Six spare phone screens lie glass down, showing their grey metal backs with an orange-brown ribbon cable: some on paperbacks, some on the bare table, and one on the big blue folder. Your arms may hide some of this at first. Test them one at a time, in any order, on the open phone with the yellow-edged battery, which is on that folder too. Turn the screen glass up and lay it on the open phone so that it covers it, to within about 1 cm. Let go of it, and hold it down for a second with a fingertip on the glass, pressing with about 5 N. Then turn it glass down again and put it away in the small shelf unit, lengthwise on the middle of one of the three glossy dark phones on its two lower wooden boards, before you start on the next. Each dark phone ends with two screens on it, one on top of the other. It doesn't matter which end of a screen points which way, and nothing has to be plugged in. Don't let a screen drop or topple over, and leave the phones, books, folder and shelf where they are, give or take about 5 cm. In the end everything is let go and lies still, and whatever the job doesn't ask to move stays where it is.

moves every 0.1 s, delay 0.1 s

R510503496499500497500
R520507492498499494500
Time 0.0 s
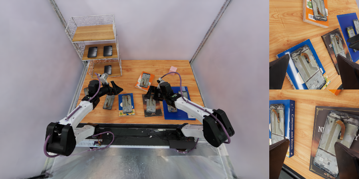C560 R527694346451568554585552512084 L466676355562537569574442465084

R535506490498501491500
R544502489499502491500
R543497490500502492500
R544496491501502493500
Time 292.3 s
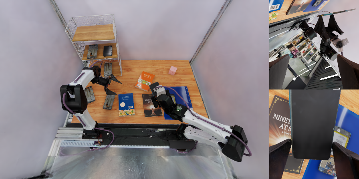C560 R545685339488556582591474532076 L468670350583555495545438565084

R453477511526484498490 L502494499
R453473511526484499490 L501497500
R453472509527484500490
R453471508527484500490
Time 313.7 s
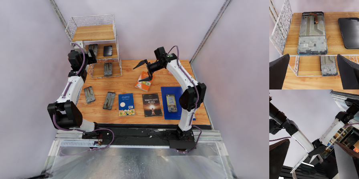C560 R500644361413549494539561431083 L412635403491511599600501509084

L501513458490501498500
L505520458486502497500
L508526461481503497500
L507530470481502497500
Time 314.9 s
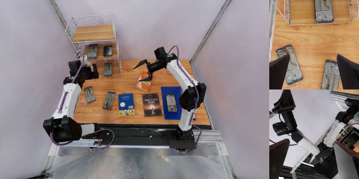C560 R500644361413549494539561431083 L418657375498557582600497505084

L512522470479504495500
L513528468477505495500
L515532464473505494500
L517535461471506494500
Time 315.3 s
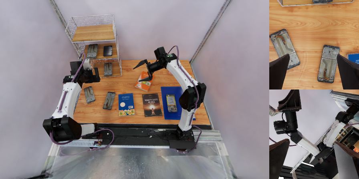C560 R500644361413549494539561431083 L420663368502570571600494503084

L517534460470506494500
L517533459470506494500
L517532458471505494500
L517531458471505494500
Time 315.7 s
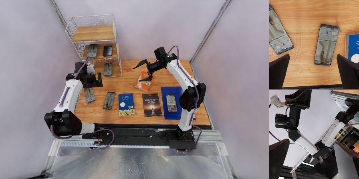C560 R500644361413549494539561431083 L424674359507586551600491501084

L517531457471505493500
L517533456469505493500
L516535457470504493500
L516536458471503494500
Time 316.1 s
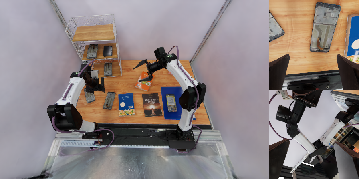C560 R500644361413549494539561431083 L428683351512595530599487500084

L512526465477502495500
L512522472482501497500
L512519479486499498500
L512520481487499499500
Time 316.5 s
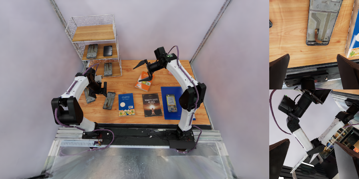C560 R500644361413549494539561431083 L431692345515598514599485499084

L511520483488498500500
L509516485489498500500
L507513485491498500500
L506510485491498501500
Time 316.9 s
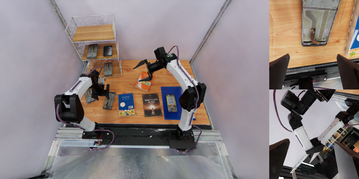C560 R500644361413549494539561431083 L434697343515598508599485498084

L505510485491498501500
L504508485491498501500
L504508484491498501500
L503508483491498501500
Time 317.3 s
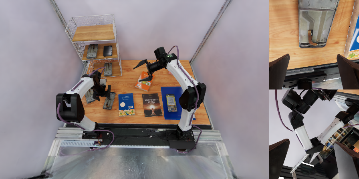C560 R500644361413549494539561431083 L436699343515599507599485498084

L502507483491498501500
L501505484491498500500
L500503486492498500500
L500503486492498500500
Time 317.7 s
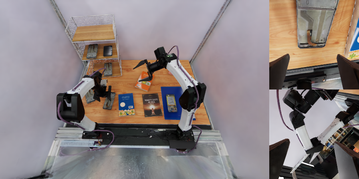C560 R500644361413549494539561431083 L437700342515599506599486498084

L500502486492498500500
L500502486492498500500
L500502488493498500500
L500501489494498500500
L500500491496499500500
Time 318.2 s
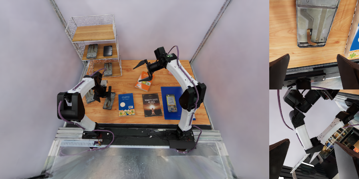C560 R500644361413549494539561431083 L437701340514599503599486499084

L500499494
L500500497
hold
hold
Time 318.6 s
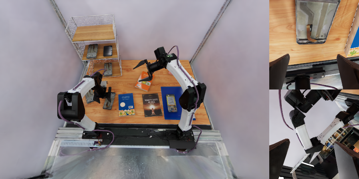C560 R500644361413549494539561431083 L437701338514599499599486500084

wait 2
L500504504502500500500
L500509507503500500500
L501517509503500500500
L501524511504500500500
L501528511503500501500
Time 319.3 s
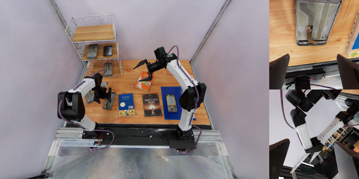C560 R500644361413549494539561431083 L437703338514599499599486500084

L501527510503500501500
L501519512504500501500
L501515511505501501500
L501513509504501501500
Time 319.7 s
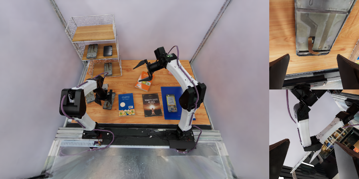C560 R500644361413549494539561431083 L437710338514599498599486501084

L502512507503500501500
L503511505
L504508505502501502500
L504505505503501503500
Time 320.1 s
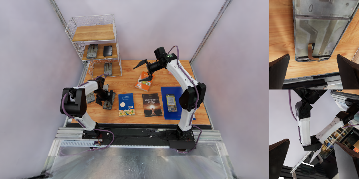C560 R500644361413549494539561431083 L437714338514599498599486501084

L502504505503505507500
L500505504504507510500
L500506502504510513500
L500506501504511514500
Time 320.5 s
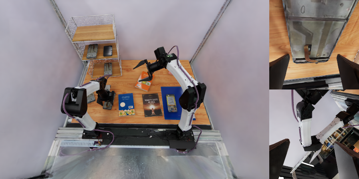C560 R500644361413549494539561431083 L439715338509600499599491496084

L499505502504509511500
L499504504503506508500
L497503505503503505500
L497502506503502503500
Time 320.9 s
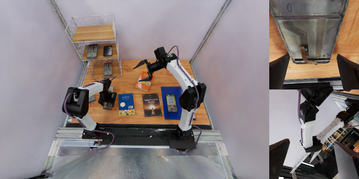C560 R500644361413549494539561431083 L440716336501600499599499487084

L498501506503501502500
L499501505502501502500
L499501505502501502500
L499501505
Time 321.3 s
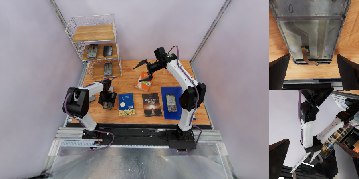C560 R500644361413549494539561431083 L440716337499600500599500487084

L500500504
L500500503
L500499502
hold
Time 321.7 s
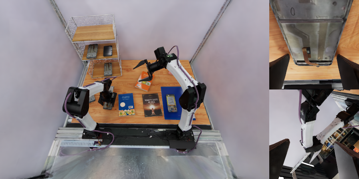C560 R500644361413549494539561431083 L439717337498600501599502486084

hold
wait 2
L501499501500500499478
L500499501500500499478
L501499501501500499483
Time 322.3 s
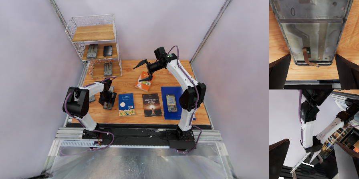C560 R500644361413549494539561431083 L439717337498600501599502486077

L500499501501500500487
L500499501501500500487
L500499501501500500487
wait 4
R498499507500504503500 L500488500
R496498513499508505500 L500476498499500500490
R497506514494512507500 L499462495
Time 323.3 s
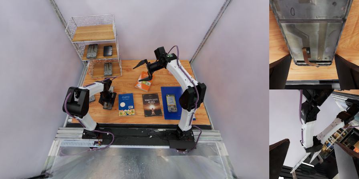C560 R500644362413548494539561431083 L439717337498600501599502486076

R499511509490514507500 L498450493
R501504505491513507500 L498455490
R504504500491514507500 L500455489501502498490
R505507497489515508500 L503457491503503497490
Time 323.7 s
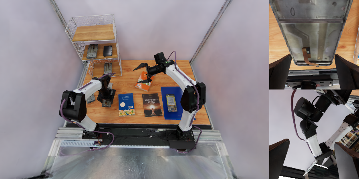C560 R499653365411545499527553420083 L440704339499600504599502486076

R505517489486513505500 L509467498508508495490
R502520487485511503500 L514476505514512493490
R491510491490505502500 L519485511517516491490
R483501492494500502500 L521490516519517491490
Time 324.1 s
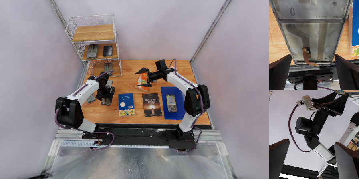C560 R501660362410543503517542411083 L441696338501599511598501482076

R478492494498497502500 L522492520521518491490
R477491495500496502500 L524491524523518491490
R484492500500497501500 L525489525525519490490
R491495501 L526486526526519489490
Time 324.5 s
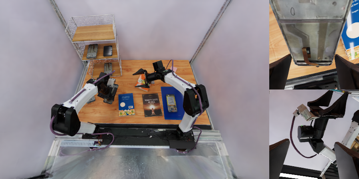C560 R496660361409542500518538409083 L447693343512595529594499466076

R495497500 L527485526527519489490
R496499497 L528483527527519488490
R497500497 L529482527527519488490
R497500497 L529480527527520488490
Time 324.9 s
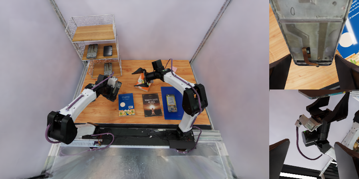C560 R495660361409541500518539410083 L452690347526585546587500451076

R498500498 L530478526528520489490
L531476525529520488490
L531475525530520488490
L531473525530520488490
